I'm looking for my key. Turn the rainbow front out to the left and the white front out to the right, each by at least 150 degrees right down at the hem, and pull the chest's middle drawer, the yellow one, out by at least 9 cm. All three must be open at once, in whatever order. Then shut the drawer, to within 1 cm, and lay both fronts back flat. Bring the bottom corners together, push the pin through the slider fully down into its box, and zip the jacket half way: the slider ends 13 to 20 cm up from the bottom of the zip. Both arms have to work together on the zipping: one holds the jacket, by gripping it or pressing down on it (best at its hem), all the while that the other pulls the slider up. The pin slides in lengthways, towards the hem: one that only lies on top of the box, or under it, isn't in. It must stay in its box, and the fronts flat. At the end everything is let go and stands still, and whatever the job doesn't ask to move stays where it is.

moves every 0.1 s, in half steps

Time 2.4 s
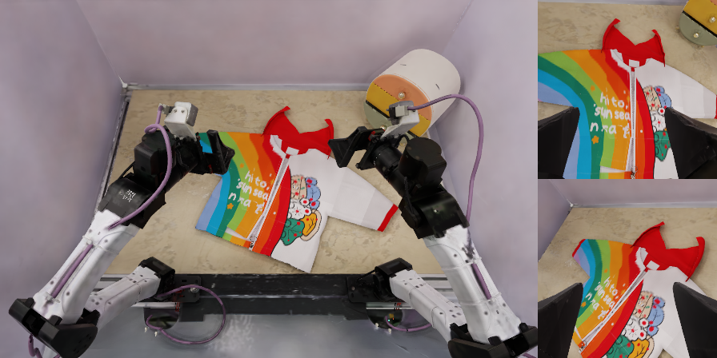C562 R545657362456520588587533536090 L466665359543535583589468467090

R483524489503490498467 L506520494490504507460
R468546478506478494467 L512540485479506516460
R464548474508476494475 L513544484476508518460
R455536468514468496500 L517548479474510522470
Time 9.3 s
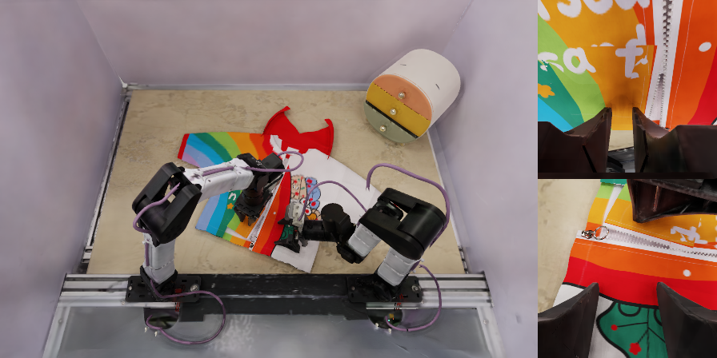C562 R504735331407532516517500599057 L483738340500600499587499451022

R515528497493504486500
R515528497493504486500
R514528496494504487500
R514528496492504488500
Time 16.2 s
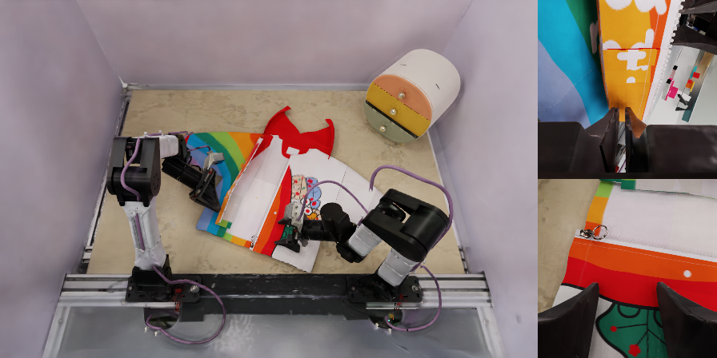C562 R504735331407534516517500599057 L462733348582548467545412484007

R512522492493502493500 L493502504
R512522492493502493500 L495500503
R512522492493502493500 L496498505
R512522492493502493500 L498496504
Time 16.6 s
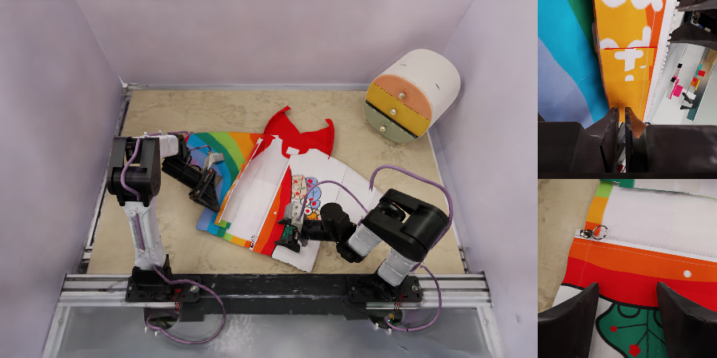C562 R504735331407534516517500599057 L461734348581549467545413482007

R513522494493502493500 L499496506
R513522494493502493500 L499496506
R513522494493502493500 L501496504
R511522491493502493500 L501496504
R511522491493502493500 L499496503
R512522492493502493500 L499496503
R513522494493502493500 L499496503
R513522494493502493500 L499496503
R512522492493502493500 L499496503
R512522492493502493500 L501496502497498499517
R512522492493502493500 L501496502497498499517
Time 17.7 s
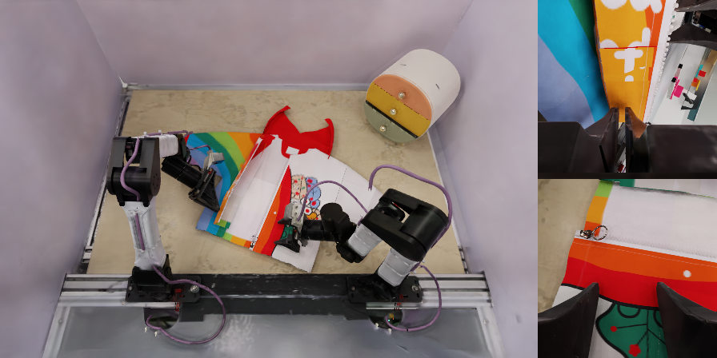C562 R504735331407533516517499599057 L461734349581549468546413481015

R512522492493502493500 L501498502497498499516
R512522492493502493500 L504498492
R512522492493502493500 L508498487
R513522494493502493500 L508498487
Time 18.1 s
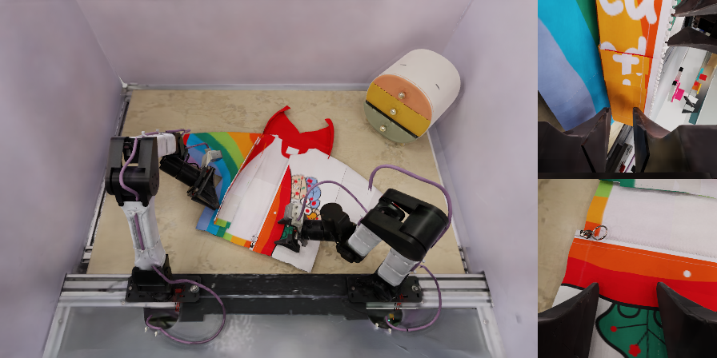C562 R504735331407533516517499599057 L460734350581550469546413481023

R513522494493502493500 L507498488
R512522492493502493500 L493494493
R511522491493502493500 L482490498
R512522492492502491500 L461480506502502511500
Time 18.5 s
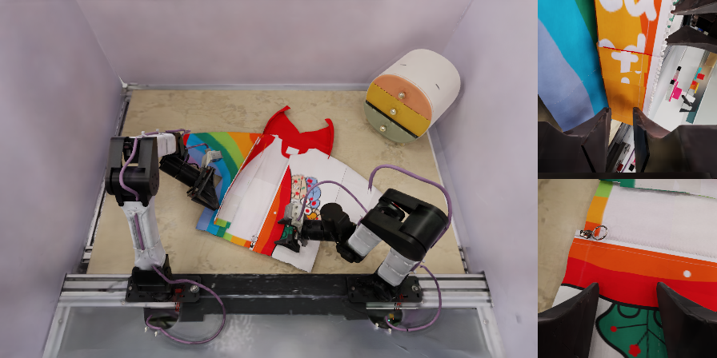C562 R504735331407533516517499599057 L460733349581549469546413482023

R513522494492502491500 L443472519507502522500
R497498499494502502500 L435454521514502536500
R481476503496502512500 L436432519518502546500
R473452506498502523500 L456416510519502550500
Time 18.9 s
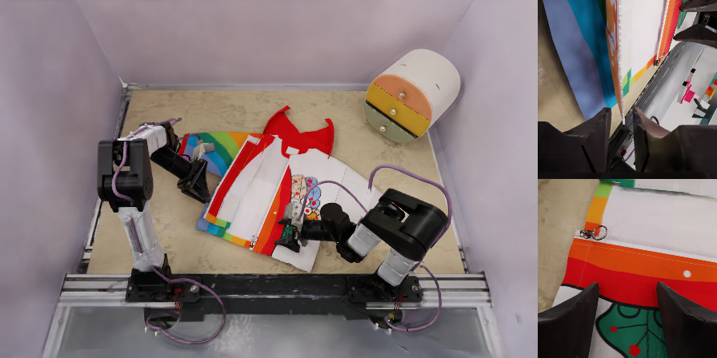C562 R504735331407533516517500599057 L453726353573562473558422476023

R466430510500502533500 L472412502515502552500
R471416517497512531500 L491444497511500553500
R474402522494522528500 L504476495507498555500
R475402524489530519500 L513508498507496555500
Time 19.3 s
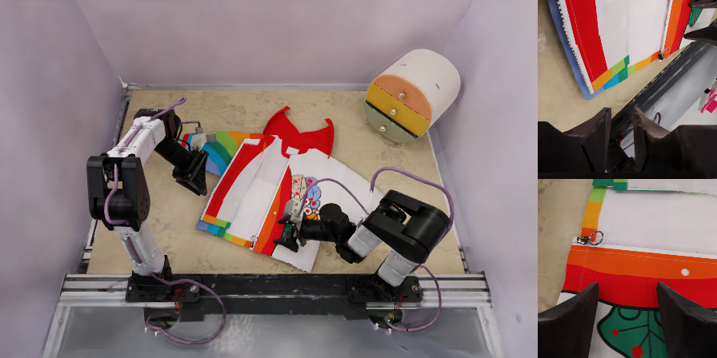C562 R504734332408534520523505597057 L452716353560578479571437469023

R474404522486536514500 L511524509513494556500
R471422521478538510500 L512536518517494556500
R473436520472540504500 L512542521520492556500
R475444521469542504500 L512546526522492555500
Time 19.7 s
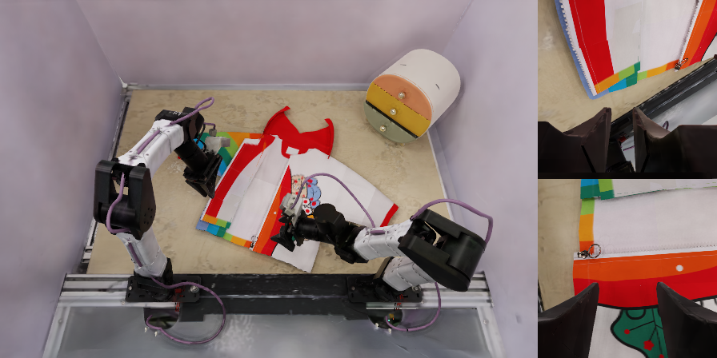C562 R504730332416543532541513590057 L457719353536592483585460465023

R474440519469544504500 L513550527524490554500
R472436519471544507500 L509566528525490548500
R470434520472542509500 L504580528523490545500
R468434521481534515500 L498572526519492533500
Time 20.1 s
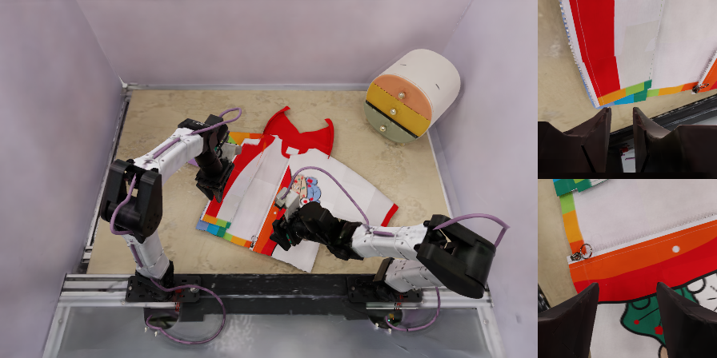C562 R505731332429559539559519579057 L460726353517598490591481464023

R466432520481534515500 L494552528514492522500
R462430518479536516500 L492536527510494515500
R454424518477540515500 L493526522507496510500
R452426518474544515500 L494522516504498509500
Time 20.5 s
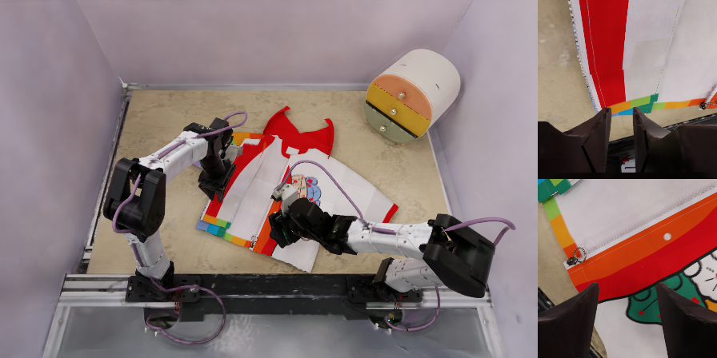C562 R505730333440568542571521568057 L460728354512599494593486465023

R456438517472546512500 L494522513503500508500
R461450514469546508500 L494520513503500508500
R463454513469546508500 L495518511503500505500
R460452512469546508500 L498512508
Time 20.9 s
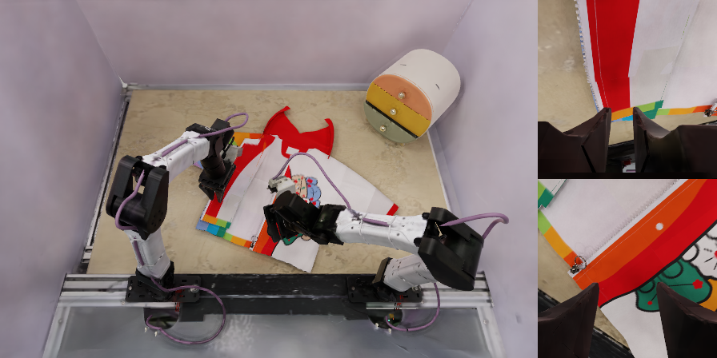C562 R505728333457581541586521547057 L459731356509599495593489465023

R457452511471546510500 L501504504
R457454511471548510500
R457458511469548508500 L499500496
R460462512469548508500 L498500494
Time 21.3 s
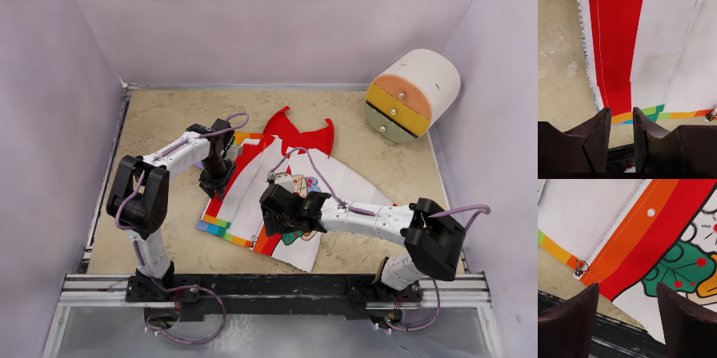C562 R505727332473590534595518527057 L459731357509600496593490465023

R458464513471548507500 L498500494
R460466512471550507500 L499498496
R460468512470550505500
R457470511468550506500
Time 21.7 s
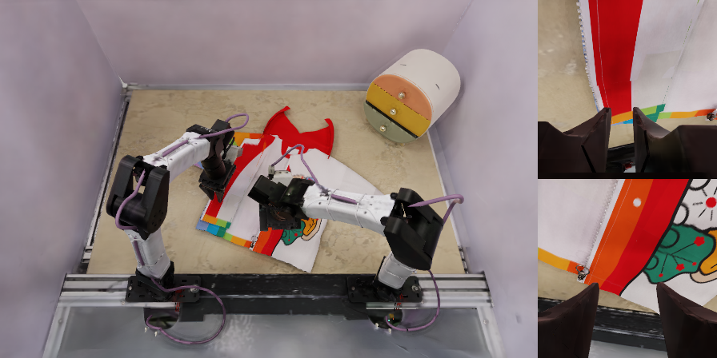C562 R505727332489596525599509506057 L459731356509600496593490465023

R458474509468550506500
R459478508468552506500
R461482506468552506500
R458486506467552505500
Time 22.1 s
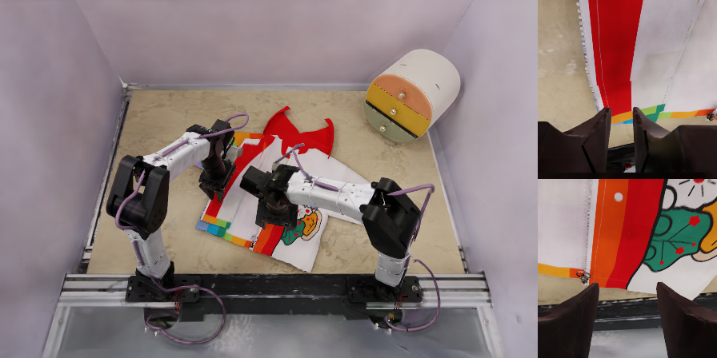C562 R505727332503599510599499486057 L459731356509600496593490465023

R458496506475542509500
R457502507483534514500
R459504508492526517500
R454500514497522521500
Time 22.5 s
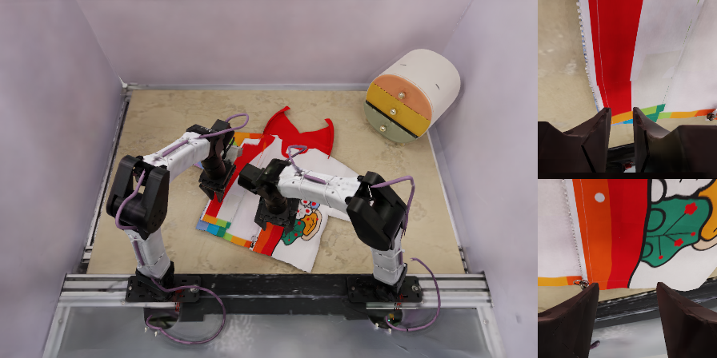C562 R506730331509600500596491475057 L459731356509600496593490465023

R452502518500520522500
R453504519500518522500
R453508519500518522500
R453508519500518522500
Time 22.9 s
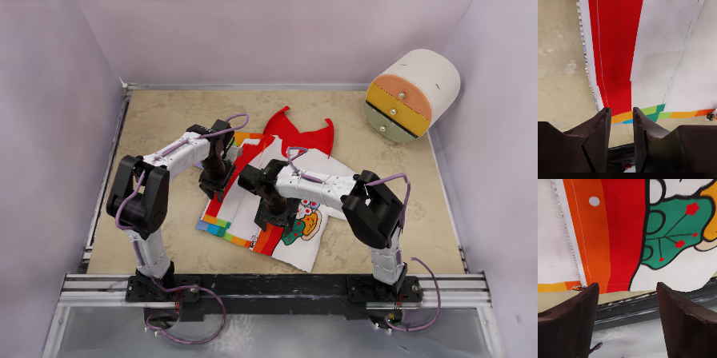C562 R506732330511599497595489473057 L459731356509600496593490465023

R451504520503518522500
R451498520504516524500
R451494520505514526500
R449492521505514526500
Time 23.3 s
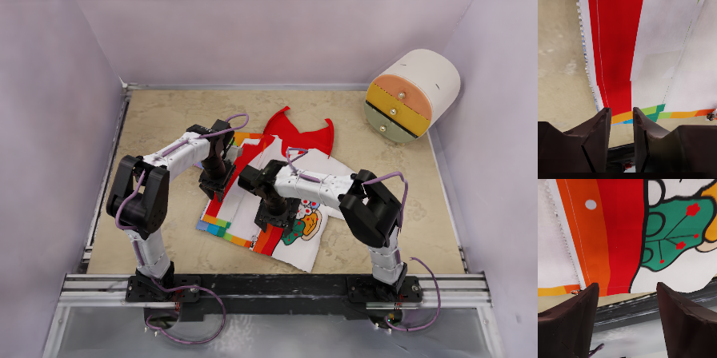C562 R506733330512599496595488471057 L459731356509600496593490465023

R452494522507514524500
R452494522507514524500
R455494523505512523500
R463492517505508518500
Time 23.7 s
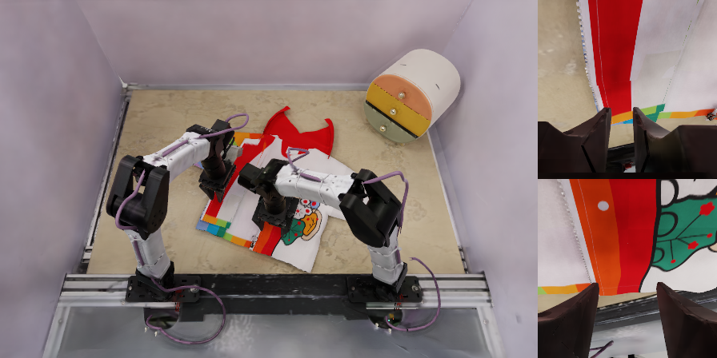C562 R503733331507600496594492467057 L459731356509600496593490465023

R471492514504504514500
R479492509505500511500
R487492506504500507500
R493492504
